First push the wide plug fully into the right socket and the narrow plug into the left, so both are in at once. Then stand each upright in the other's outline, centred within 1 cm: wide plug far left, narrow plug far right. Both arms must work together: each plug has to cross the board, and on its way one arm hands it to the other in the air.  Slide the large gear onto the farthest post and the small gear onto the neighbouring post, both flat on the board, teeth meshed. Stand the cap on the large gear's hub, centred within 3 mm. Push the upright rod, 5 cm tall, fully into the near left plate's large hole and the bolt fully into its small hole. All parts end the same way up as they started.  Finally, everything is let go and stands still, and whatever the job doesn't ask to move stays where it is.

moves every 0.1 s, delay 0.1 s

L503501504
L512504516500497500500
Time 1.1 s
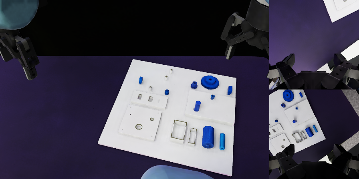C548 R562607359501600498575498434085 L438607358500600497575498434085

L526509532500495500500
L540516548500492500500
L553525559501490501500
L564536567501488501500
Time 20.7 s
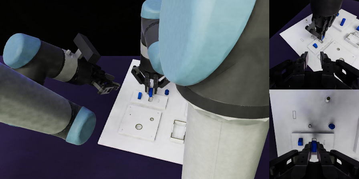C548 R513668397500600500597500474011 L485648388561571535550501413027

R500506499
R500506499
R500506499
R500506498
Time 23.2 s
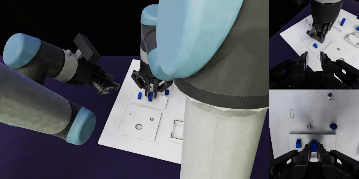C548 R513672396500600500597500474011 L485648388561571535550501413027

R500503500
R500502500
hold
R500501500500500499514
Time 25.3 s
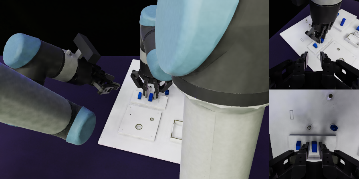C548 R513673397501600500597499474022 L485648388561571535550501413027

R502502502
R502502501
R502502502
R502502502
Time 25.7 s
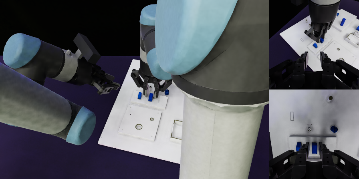C548 R513673398501600500597499474022 L485648388561571535550501413027

R502502503
R502503502
R502503503
R502503502
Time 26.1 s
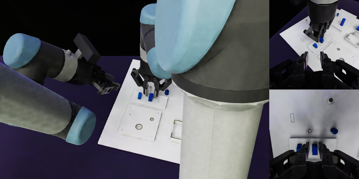C548 R513673399501600500597499474022 L485648388561571535550501413027

R502502502
R502502501
R502502501
R502503500
R501503500
R501502500
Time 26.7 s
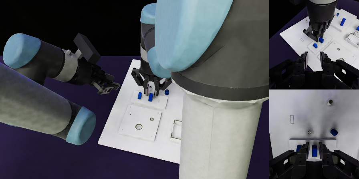C548 R514673399501600500597499474022 L485648388561571535550501413027

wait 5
R500499500
R500501500
R500502500
R500502500
hold
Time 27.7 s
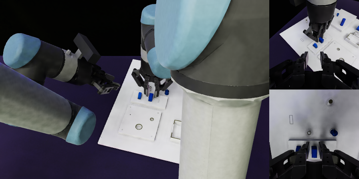C548 R514674399501600500597499474022 L485648388561571535550501413027

hold
R500499500
R500499500501500500478
R500499500500500500478
R500498500500500500479
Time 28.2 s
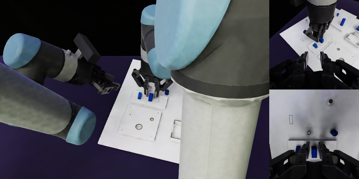C548 R514674399501600500597499474016 L485648388561571535550501413027

R500498500500500500490
R500498500501500500489
R500498501501500500489
R500496501
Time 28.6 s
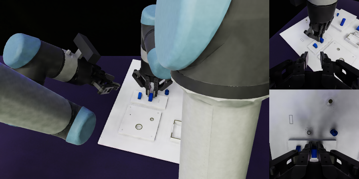C548 R514674399501600500597499474011 L485648388561571535550501413027

R500495500
R500493500
R500492501
R500488501
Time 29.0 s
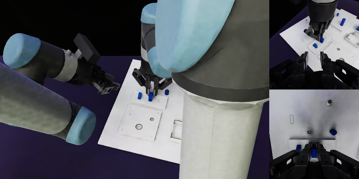C548 R514673399501600500597499474011 L485648388561571535550501413027

R500485501
R500488501
R500494501
R500498501
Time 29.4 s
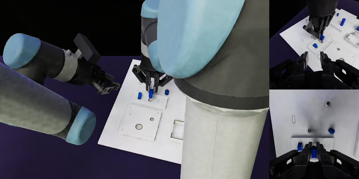C548 R514669399501600500597499474011 L485648388561571535550501413027

R500498501
hold
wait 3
R500499500500502500490
R500497501500507501490
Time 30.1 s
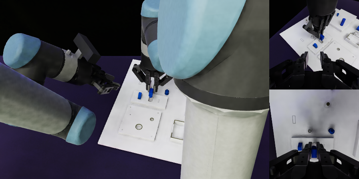C548 R514668399501600500597499474011 L485648388561571535550501413027

R499493503500514501490
R498490505500521500490
R498487506500526500490
R497486506500529500490
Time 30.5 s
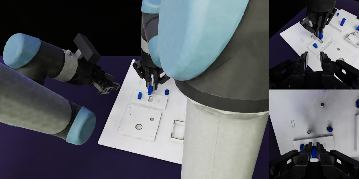C548 R514666401500600500590500457011 L485648388561571535550501413027

R497484505500530501490
R497484505500530500490
R497485505500528500490
R497487505500524500490
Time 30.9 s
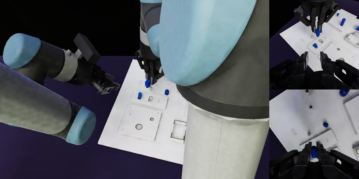C548 R513660403500600500568500427011 L485648388561571535550501413027

R498490503500519501490
R498494501500512501490
R499497500500506500490
hold
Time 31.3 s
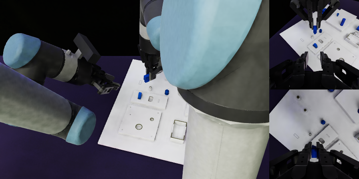C548 R512657404500600500550500413011 L485648388561571535550501413027

hold
hold
hold
L513503508
L542513524
